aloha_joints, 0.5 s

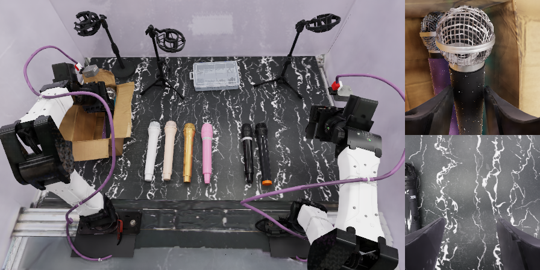R joints -20 55 49 -39 -12 -9, 262 -368 176, 73 -6 -68, -8 -100 -1, 61. L joints 16 98 72 -32 21 6, 398 361 104, 57 -21 -79, 0 -97 25, 36. Camera -131 -17 834, 49 2 -87, 1 -100 -2
[0.280, 1.709, 1.256, -0.561, 0.369, 0.096, 0.42, -0.347, 0.954, 0.861, -0.674, -0.202, -0.164, 0.71]

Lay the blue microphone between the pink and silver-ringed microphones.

[0.274, 1.694, 1.365, -0.687, 0.335, 0.102, 0.00, -0.347, 0.954, 0.861, -0.674, -0.202, -0.164, 0.71]
